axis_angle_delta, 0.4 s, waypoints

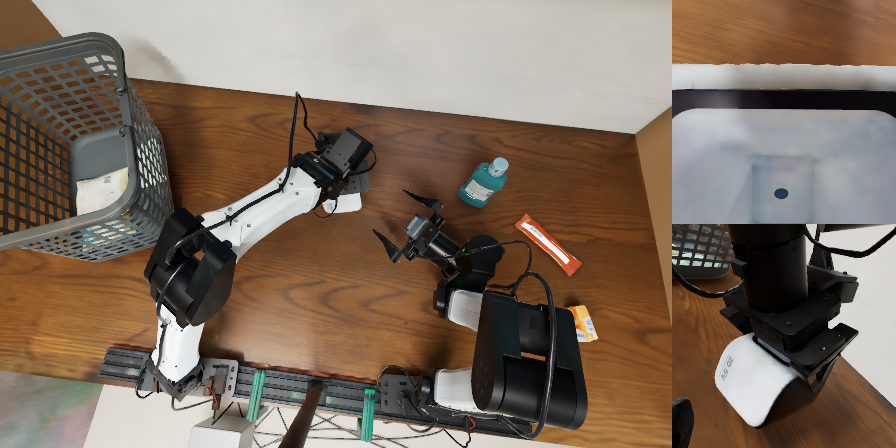R 338 -143 169, 60 80 -4, 74 -53 42, 96. L 447 -30 99, 51 -9 -86, 12 -98 17, 88. Camera 66 -46 800, 36 2 -93, 8 -100 1

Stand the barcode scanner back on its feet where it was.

right position: -0.3 0.0 -0.3; rotation: -0.67 0.73 -0.15 0.9; gripper: 9.7
left position: 0.9 0.5 -2.3; rotation: 0.76 -0.53 -0.38 14.2; gripper: 6.9
